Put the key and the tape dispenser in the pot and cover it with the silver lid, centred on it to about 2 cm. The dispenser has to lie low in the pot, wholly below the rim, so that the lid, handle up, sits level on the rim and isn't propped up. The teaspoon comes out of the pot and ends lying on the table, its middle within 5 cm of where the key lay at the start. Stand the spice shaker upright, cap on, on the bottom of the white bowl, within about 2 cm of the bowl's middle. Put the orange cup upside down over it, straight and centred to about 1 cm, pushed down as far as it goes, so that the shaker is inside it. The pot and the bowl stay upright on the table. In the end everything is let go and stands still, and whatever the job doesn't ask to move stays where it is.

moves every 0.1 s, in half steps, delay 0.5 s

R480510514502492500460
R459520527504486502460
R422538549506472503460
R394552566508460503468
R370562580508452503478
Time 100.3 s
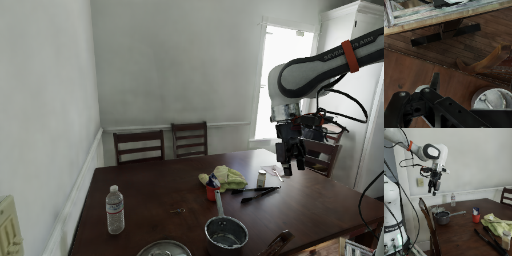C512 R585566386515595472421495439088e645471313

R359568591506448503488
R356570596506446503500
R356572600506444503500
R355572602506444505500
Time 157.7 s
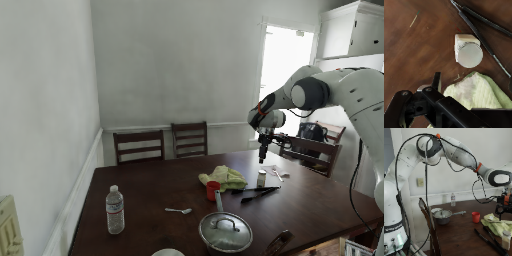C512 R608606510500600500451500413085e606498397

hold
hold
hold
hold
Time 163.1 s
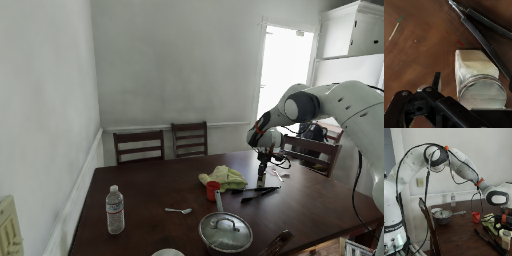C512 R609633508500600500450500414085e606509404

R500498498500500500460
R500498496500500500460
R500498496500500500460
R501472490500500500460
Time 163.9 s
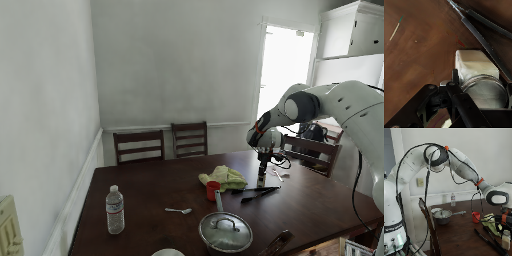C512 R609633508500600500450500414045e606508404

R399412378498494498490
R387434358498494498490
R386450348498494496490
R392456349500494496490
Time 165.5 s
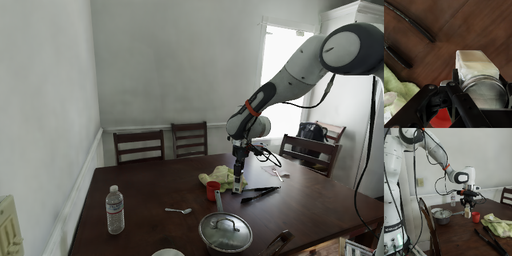C512 R557607452500600496458497409045e600475365

R391450377506494499490
R391450377504494498490
R393450379504494498490
R391450381504494498490
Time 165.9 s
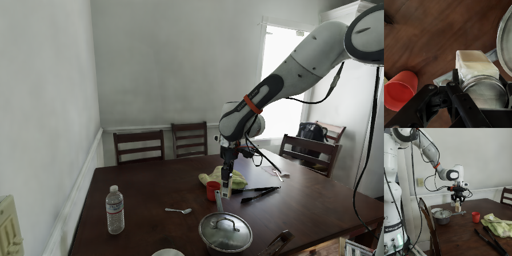C512 R539601432500600497462498408045e602471356

R388450385504494496490
R380456388504494496490
R374464389504496496490
R369494392504494496490
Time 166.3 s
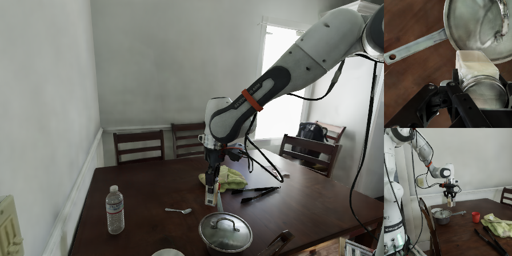C512 R521597411499600498465498406045e602469350

R365522396504494496490
R379574418504494496490
R390612437502496496490
R417632470504496498490
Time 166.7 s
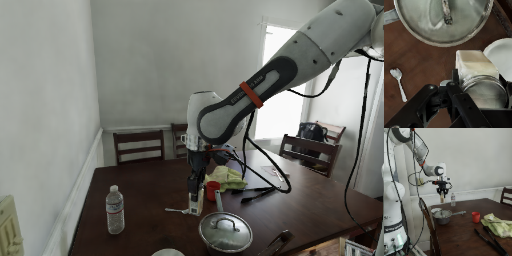C512 R505591391499600498469498405045e600469345

R436638493
R455610509
R462582512
R471540511
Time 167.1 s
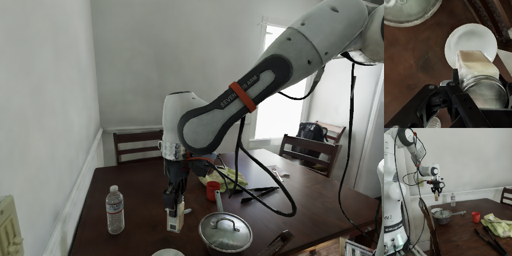C512 R490594373500600498472498404045e592472345

R477512509
R479496510
R479490510
R479492510
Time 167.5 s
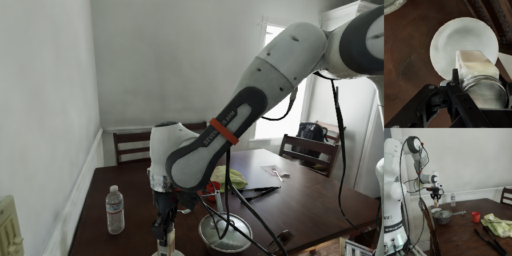C512 R485614369501600498473499404045e579479348

R481492510
R483492508
R487496505
R494500501
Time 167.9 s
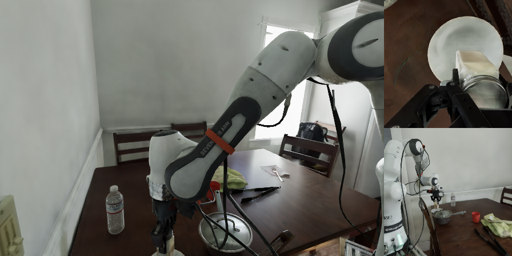C512 R485618369501600498473499404045e576482349

R496504500
R498504498
R500506498
R498504498
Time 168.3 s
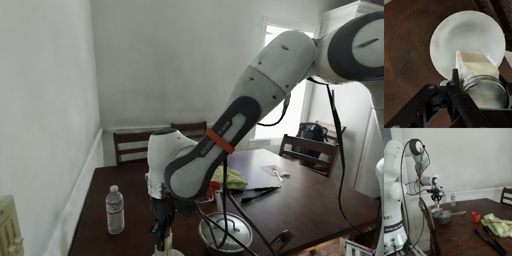C512 R483617370500600500473500404045e576482349

R498504498
hold
hold
hold
hold
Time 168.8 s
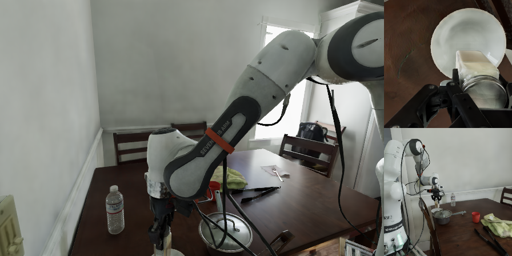C512 R482617370500600501473501404045e576482349

hold
R506520497
R513542493
R515558494
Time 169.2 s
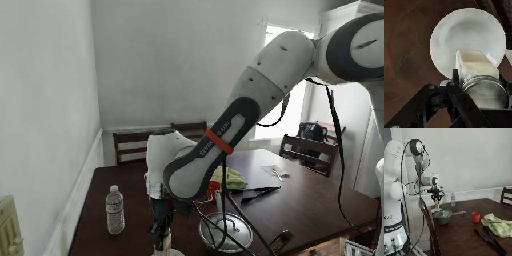C512 R482617370500600500473500404045e575482349

R517568494
R517562494
R515554496
R514540498
R516530498
R516520498
R518516498
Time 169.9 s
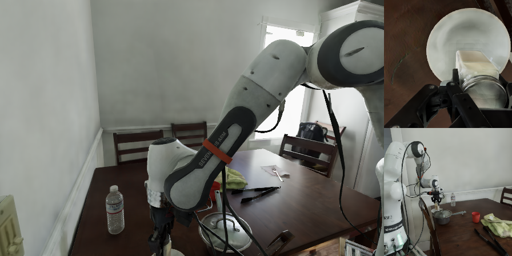C512 R482625369500600500473500404045e572485350

R520512498
R520512498
R520512498
R520512498
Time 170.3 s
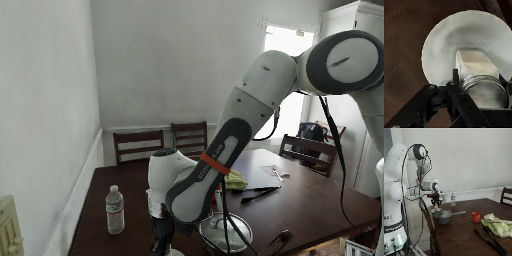C512 R483631369500600500473500404045e569488351

R520512498
R520512498
R520512498
R520512498
R516506498500500496540
R512500497500500496540
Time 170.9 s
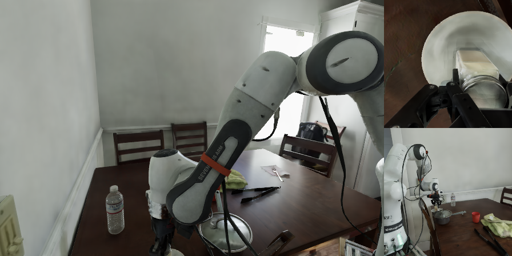C512 R483631369499600500473500404045e569488351

R512474497500500496540
R513450495500500496540
R514402498500498496534
R516362498499496492524
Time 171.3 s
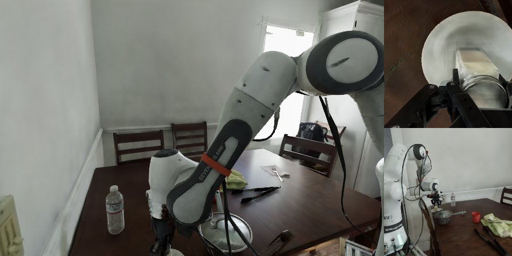C512 R483631369499600500473500404045e569488351

R528344521496490483515
R539342545493482475506
R548384592491474469500
R550430630488468462500
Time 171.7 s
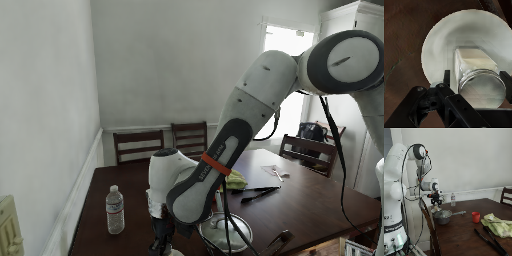C512 R482630369499600500473500404068e570487351

R553478653488466460500
R551510667491464459500
R547530666493464459500
R546536662493464459500
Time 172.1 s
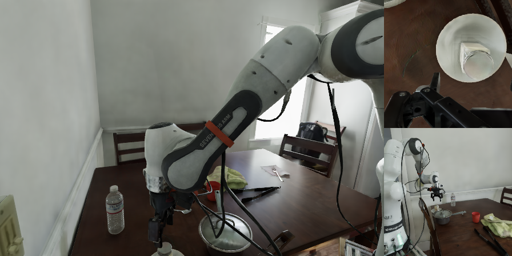C512 R484610373506600501478503403088e577481349

R544532660495466459500
R544526662494466461500
R544522664496466461500
R544520664498466462500
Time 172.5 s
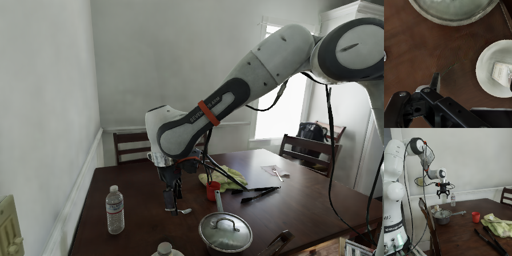C512 R493604396523597501492503400088e577483355

R544520664501466460500
R544522664501468460500
R542522662500468462500
R542522660502470462500
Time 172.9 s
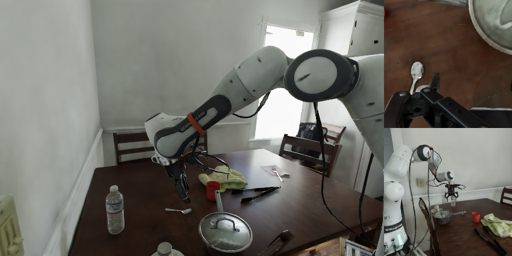C512 R502609420540591507509503400088e570493364

R538522639502474468500
R535522619501478472500
R527524582498486482500
R522526553495492487500
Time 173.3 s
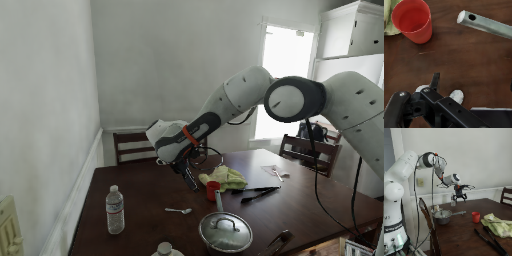C512 R510611445554582518525504403088e564506372

R516516522495496493500
R511506505494496495500
R506498499494496497500
R504494498494496497500
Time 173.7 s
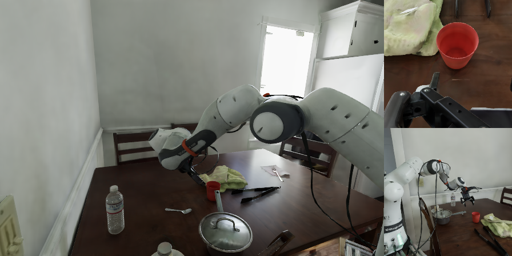C512 R517616466563573528537504407088e560518377

R504494498494496497500
R504494496494496497500
R504496496494496497500
R504496496492496497500
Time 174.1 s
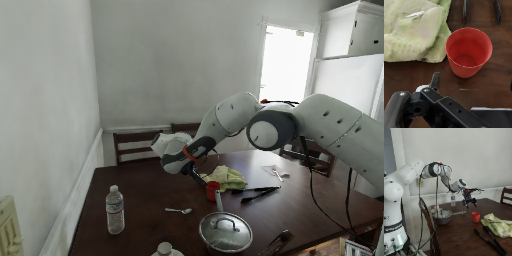C512 R519619470565571529539503408088e560523379

R504496496494498497500
R504496496
R504496496
R502496496
R502496496
R500496496
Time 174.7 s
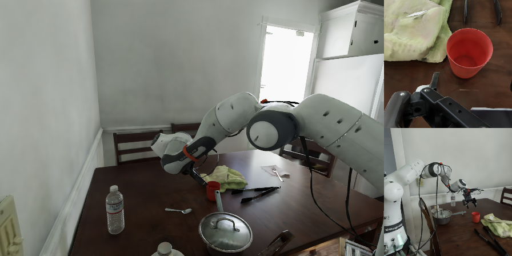C512 R519619470565570530540502409088e560523379

R498496496
R498498496
hold
hold
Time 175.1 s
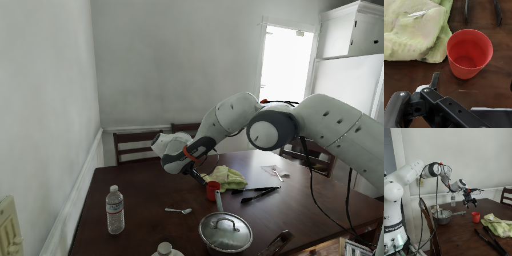C512 R520619470565570529541500409088e560523379

hold
hold
R503522508
R506544517
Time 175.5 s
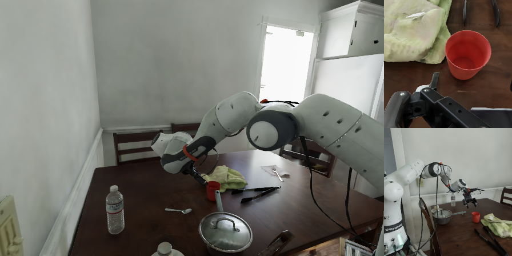C512 R520618470565570529540500409088e560523379

R523572525
R539596533
R552602540
R561598545
R558576539
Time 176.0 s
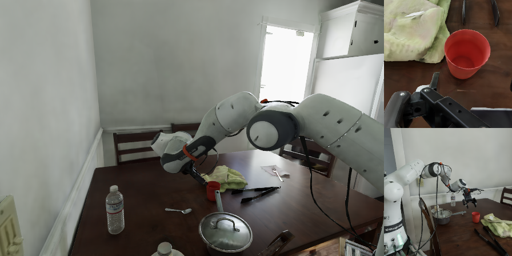C512 R520618469565570528540500408088e560523380

R547558532
R530536516504496504500
R518524502504496504500
R508516497504496502500
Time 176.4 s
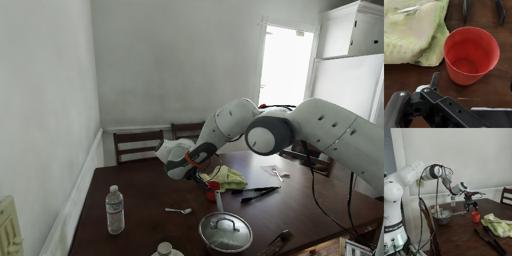C512 R526628472567570527539498408088e560527382

R504510496506496503500
R502506498506496503500
R500504498506496503500
R502504498506496503500
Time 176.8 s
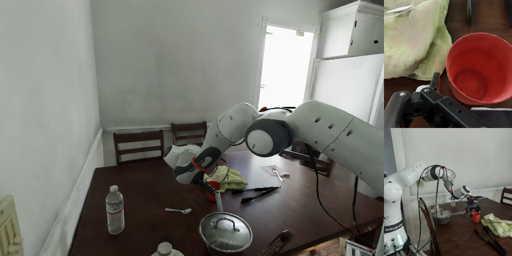C512 R533635476566570526539497408088e562528385

R502504500506498503500
R504504498
R504504496
R502504496
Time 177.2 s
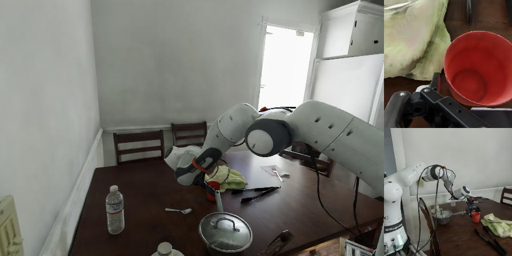C512 R534637476566570526539497408088e562528385

R500502496
hold
hold
hold
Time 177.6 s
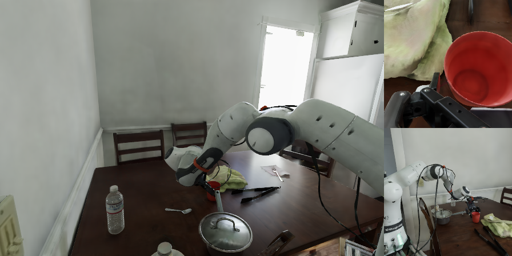C512 R534637476565570528540499408088e562527384

hold
hold
hold
hold
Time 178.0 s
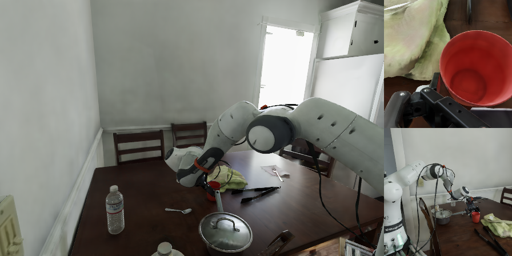C512 R534637475565570528540500408088e562526384

hold
hold
hold
hold
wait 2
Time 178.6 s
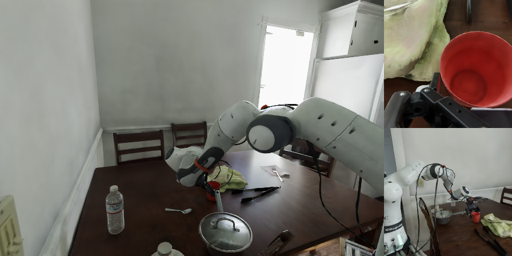C512 R534637476565571528540500408088e562526384

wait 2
R498500502500498500460
R498500502500498500460
R498500502500498500460
R498500502500500500460
R498500502500500500460
R498502502500500500460
R503482494497496506460
R505462489492492513490
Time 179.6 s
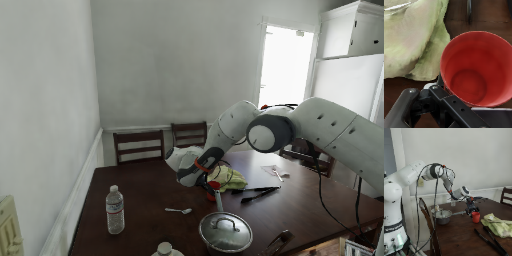C512 R534637476565571528540500408073e563526384

R489438473485484528490
R479416453475478541490
R452426428468474549490
R432444406464472554490
